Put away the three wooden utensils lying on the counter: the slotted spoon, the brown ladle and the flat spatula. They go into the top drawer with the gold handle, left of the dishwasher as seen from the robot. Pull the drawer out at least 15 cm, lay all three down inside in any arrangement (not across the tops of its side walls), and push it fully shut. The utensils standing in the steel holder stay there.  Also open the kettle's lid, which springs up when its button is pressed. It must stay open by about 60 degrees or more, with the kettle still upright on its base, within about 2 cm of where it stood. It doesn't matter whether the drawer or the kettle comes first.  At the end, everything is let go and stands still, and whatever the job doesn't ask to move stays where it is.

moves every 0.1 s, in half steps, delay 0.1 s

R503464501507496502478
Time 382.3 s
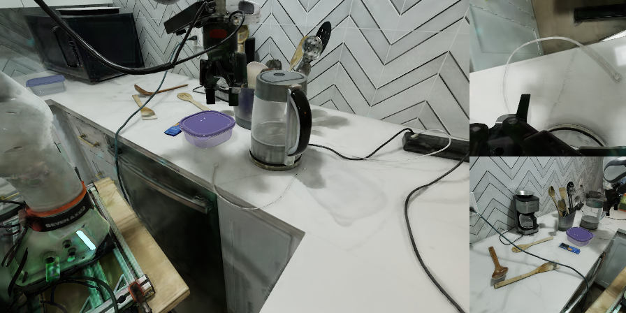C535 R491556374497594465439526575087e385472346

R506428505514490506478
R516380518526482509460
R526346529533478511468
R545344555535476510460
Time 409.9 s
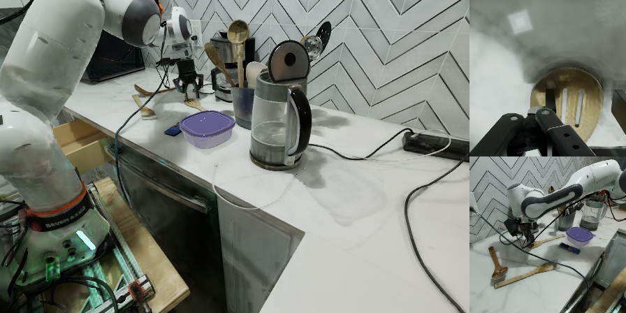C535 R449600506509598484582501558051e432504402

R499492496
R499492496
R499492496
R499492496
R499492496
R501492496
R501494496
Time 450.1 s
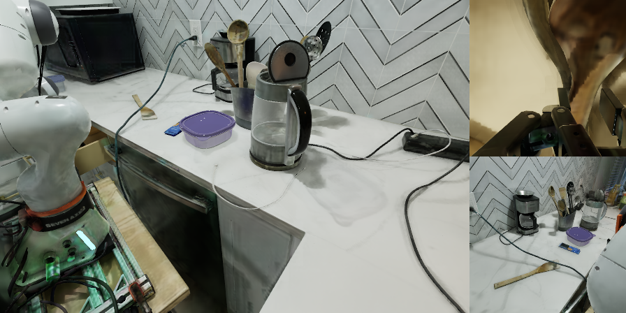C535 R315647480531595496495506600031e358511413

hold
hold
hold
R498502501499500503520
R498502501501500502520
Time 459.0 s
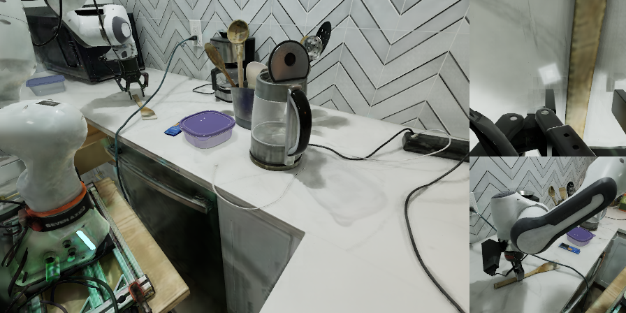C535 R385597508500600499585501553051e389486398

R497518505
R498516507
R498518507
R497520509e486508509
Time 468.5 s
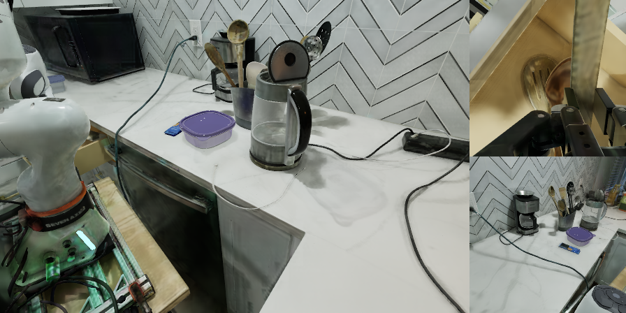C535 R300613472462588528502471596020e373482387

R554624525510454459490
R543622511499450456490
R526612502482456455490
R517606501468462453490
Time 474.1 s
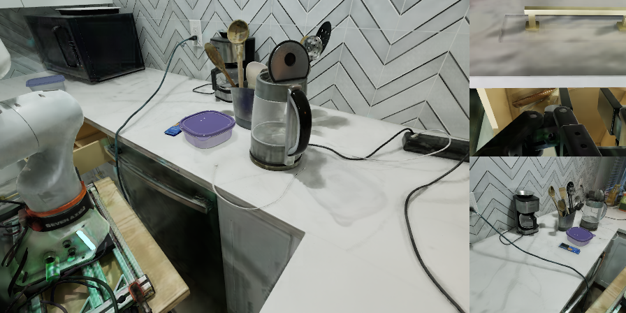C535 R290604434529587540420499560024e360480367

R494616506538500473490
R505600534532506475481
R504580551529510478490
R505546561523510486492
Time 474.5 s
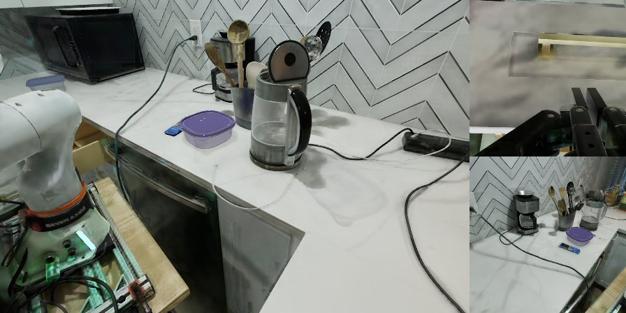C535 R292620430538576552418501558004e348486368

R507520567518506492500
R513502574513504496500
R519494574512502498500
R532494588510502499500
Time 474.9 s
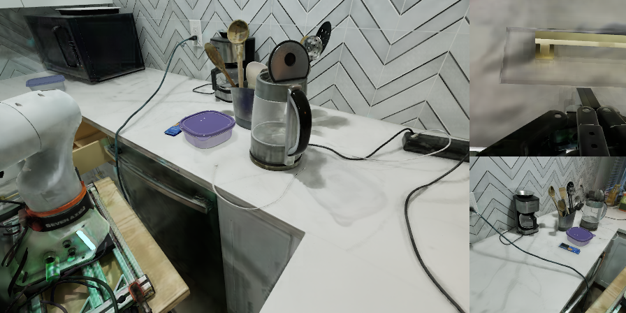C535 R295625436543572555420502560000e343490370

R545496601509500501500
R565496620506500500500
R580496632506500498500
R587494634
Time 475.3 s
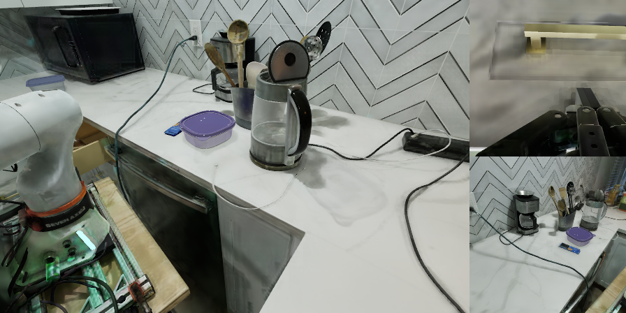C535 R301625447543571556421500561000e344491374

R588492632
R584492626
R581492623
R569492604503496497500e523504539
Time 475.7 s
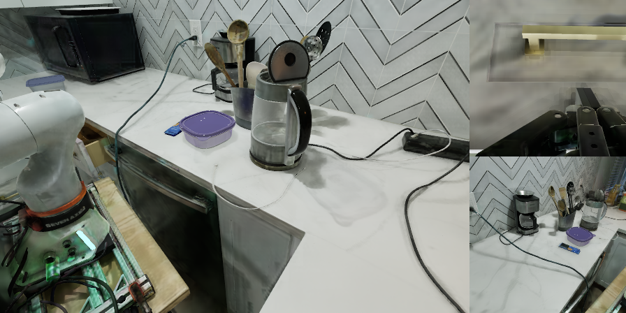C535 R314626464543571555421500562000e348491380

R558492591505496496500e517506534
R544492572505496496500
R531492559505498496500
R523492552503498497500
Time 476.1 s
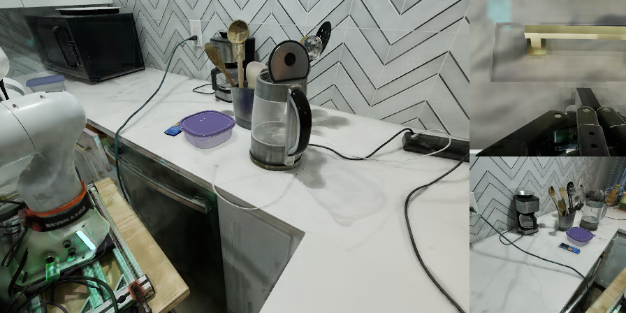C535 R322626475543571556421499561000e351491384

R520492550503498497500
R521492554505496494500
R525492559505496494500
R528492562505496494500
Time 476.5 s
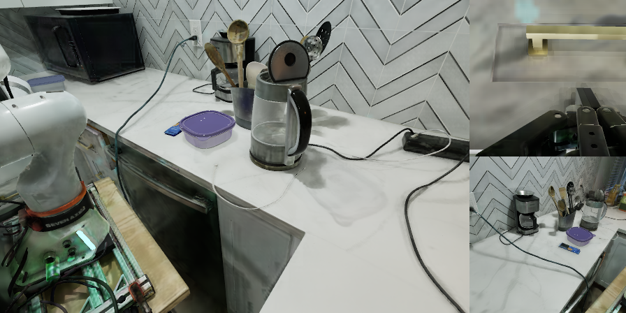C535 R325625478542572555421499561000e352491386

R529492564505498494500
R529492566505498494500
R527494565506498494500
R520496557506498494500
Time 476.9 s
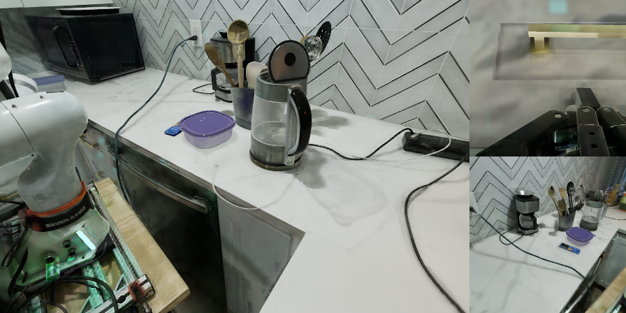C535 R328625481542572555421499561000e353491387

R514496550506496494500
R513496548506498494500
R513496548506498494500
R513496548506498494500
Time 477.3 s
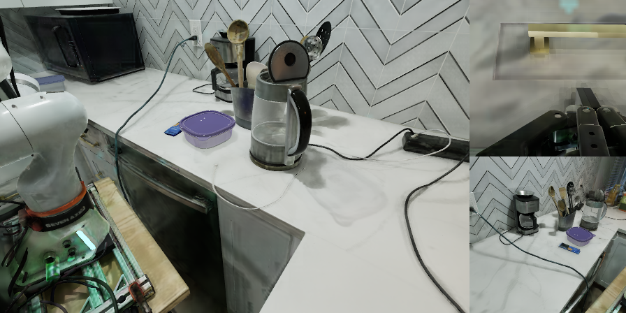C535 R329625482542572555421499561000e354491387

R513496548506498494500
R513496548506498494500
R513496548506498494500
R499494523506498494514
R487494498506498494500
R471486469506498494512
R458478442506498494500
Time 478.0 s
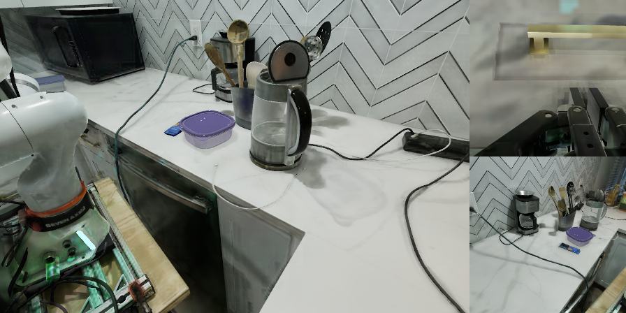C535 R328625481542572555421499561013e353490387

R449456426506500494540
R447436418507502496540
R454428428506504498540
R466426439506506500540
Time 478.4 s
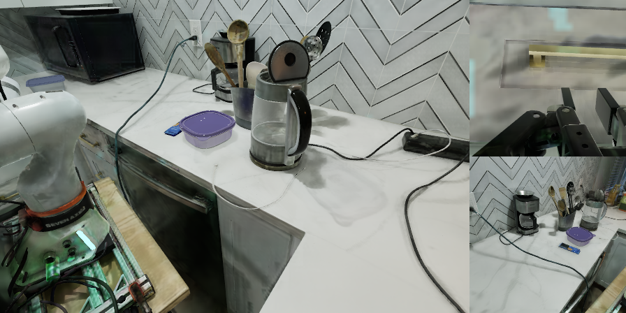C535 R319621471542571557419501558030e353488382

R486446462504506499540
R500466481502506499540
R508482493501506497535
R510492499501504496526
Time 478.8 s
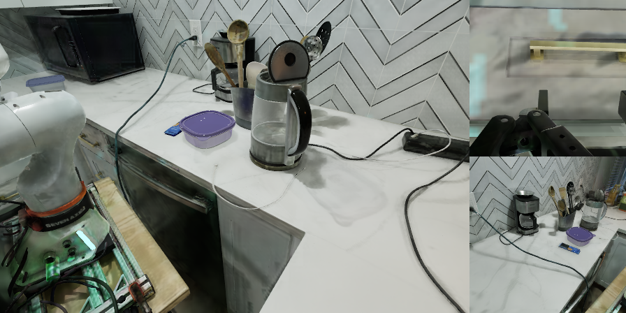C535 R315614465541571558419499559066e356485377

R507494502501504496517
R505492503501504497508
R503492503
R499492504
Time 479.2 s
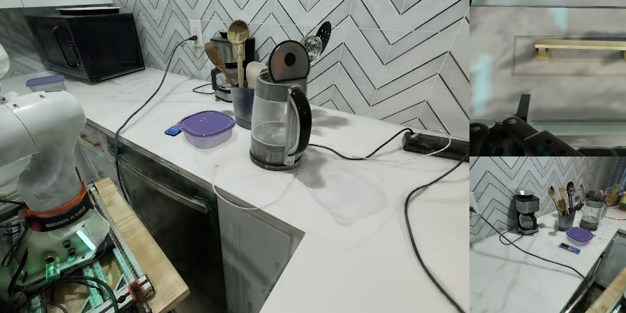C535 R316614464542570557420499560087e356484377

R497494505
R495496504
R495498504
R497500503
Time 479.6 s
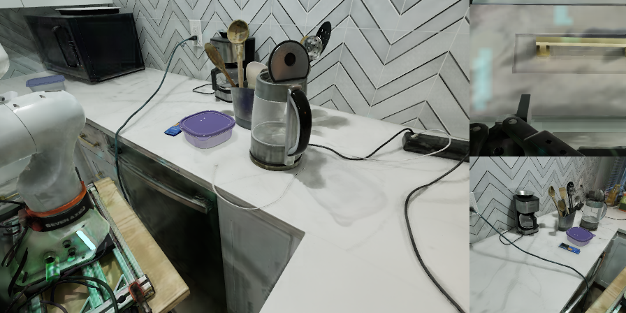C535 R316613465543570557420499560087e356484377

hold
hold
hold
hold
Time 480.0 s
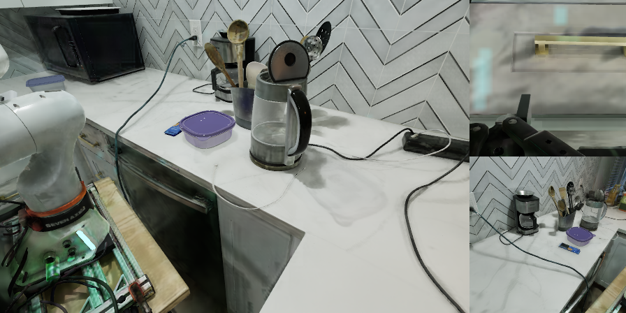C535 R316613465543570557420499560087e356484376

hold
hold
hold
hold
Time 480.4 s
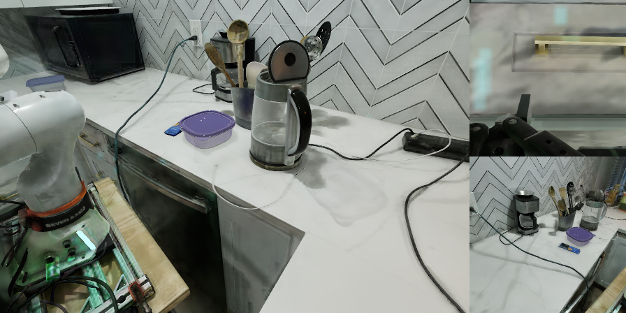C535 R316613465543570557420499560087e356484376

hold
hold
hold
hold
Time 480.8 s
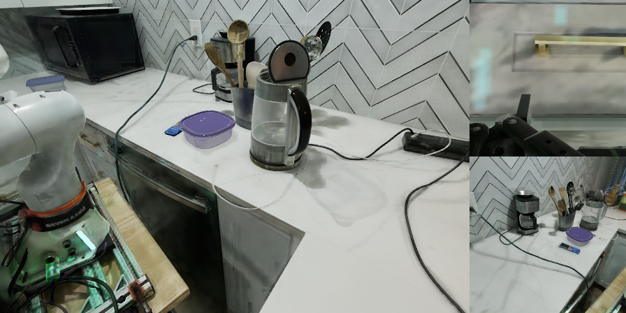C535 R316613465543570557420499560087e356484376

done
